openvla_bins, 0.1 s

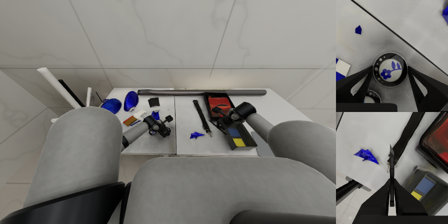R 341 99 639, -14 50 85, 84 -39 37, 9. L -18 146 736, 39 42 82, 58 58 -57, 83. Base. Camera 650, 0 -69 -72

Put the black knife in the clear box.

140 127 126 130 136 136 0 129 128 128 128 128 128 206 128 128 128
